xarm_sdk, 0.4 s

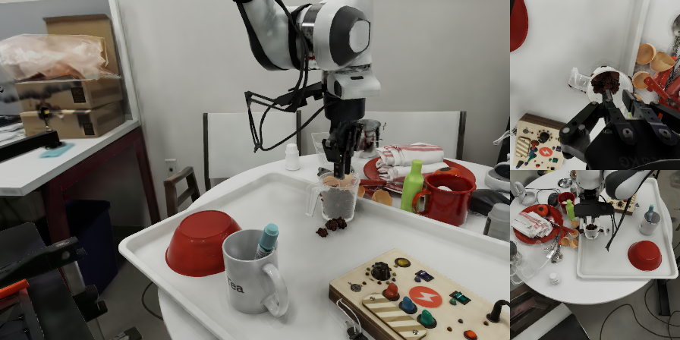R 709 28 106, 3 2 -100, 99 17 3, 21. Camera 159 -364 396, 58 72 -39, 76 -65 -6
arm.set_servo_cartesian([709.4, 28.1, 106.0, 178.3, -0.7, 99.8])
arm.set_gripper_position(218)

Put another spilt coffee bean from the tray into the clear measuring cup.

arm.set_servo_cartesian([646.7, 4.2, 151.9, 175.5, -10.6, 85.7])
arm.set_gripper_position(283)
